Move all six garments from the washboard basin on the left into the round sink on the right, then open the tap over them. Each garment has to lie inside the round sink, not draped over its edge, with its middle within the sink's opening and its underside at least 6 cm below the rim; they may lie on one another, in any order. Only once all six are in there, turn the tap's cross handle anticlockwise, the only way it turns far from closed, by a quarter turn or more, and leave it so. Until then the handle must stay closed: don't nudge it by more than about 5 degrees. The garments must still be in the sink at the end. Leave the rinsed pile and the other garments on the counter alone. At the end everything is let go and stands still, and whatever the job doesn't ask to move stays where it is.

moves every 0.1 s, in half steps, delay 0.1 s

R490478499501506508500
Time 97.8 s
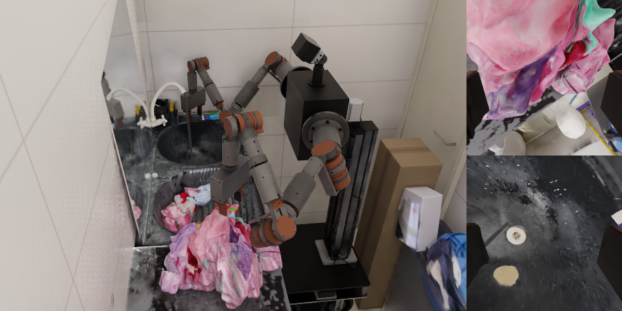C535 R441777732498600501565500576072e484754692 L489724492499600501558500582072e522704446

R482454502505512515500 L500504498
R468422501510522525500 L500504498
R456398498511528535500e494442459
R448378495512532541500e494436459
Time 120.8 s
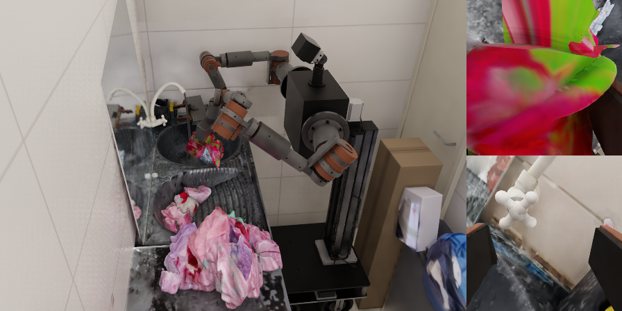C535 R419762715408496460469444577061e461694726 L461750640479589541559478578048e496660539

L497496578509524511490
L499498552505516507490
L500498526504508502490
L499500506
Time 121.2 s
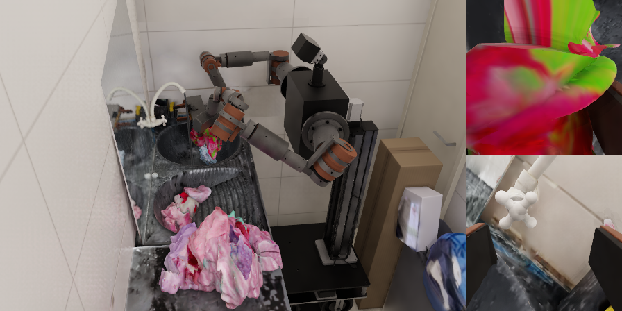C535 R419762715408496460469444577061e461694726 L461749652480585548571479568048e494665545

hold
hold
hold
hold
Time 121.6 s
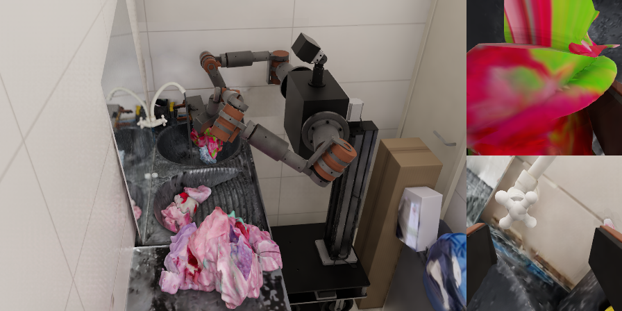C535 R419762715408496460469444577061e461694726 L461750652480585548570479568048e494666546

hold
L502504524502506504490
L501508548503512506490
L505518577507520509490
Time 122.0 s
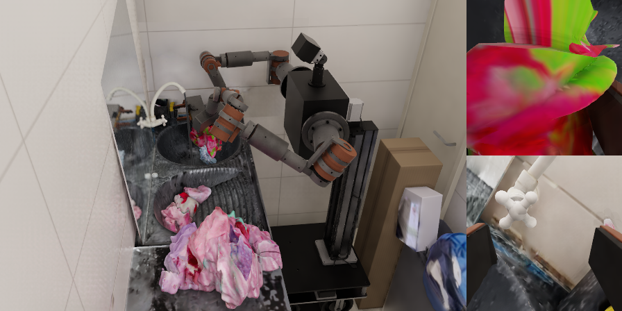C535 R419762715408496460469444577061e461694726 L461750657480584550574480564048e493669549

L507524599509526511490
L510554585509524509490
L510576569509520509490
L508598541505516507490
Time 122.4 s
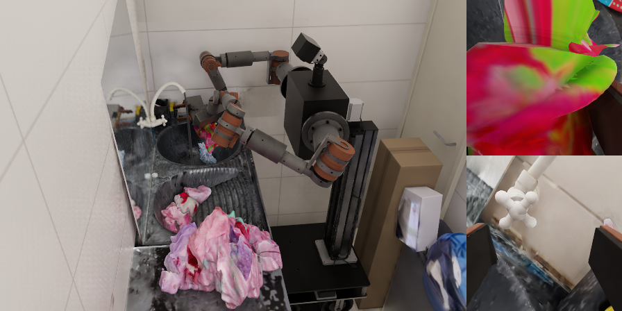C535 R419762715408496460469444577061e461694726 L462760676483578560586482548048e492682559

L508612521506512505490
L507614513506510505490
L507614513504508504490
L505614511504508504490e497594512
